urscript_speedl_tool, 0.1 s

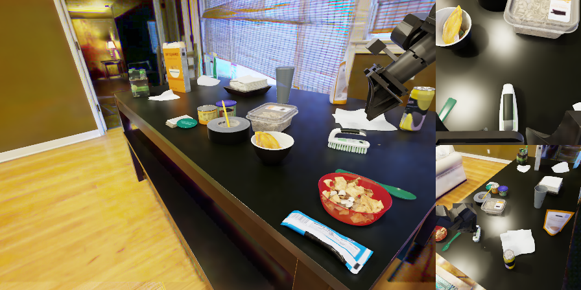R 402 208 545, -57 77 29, 46 1 89, 52. Camera 324, -3 45 89, 100 6 0

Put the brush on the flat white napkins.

speedl(in_tool([0.006, -0.002, 0.027, 0.00, 0.00, 0.00]), a=5)
rq_move(75)
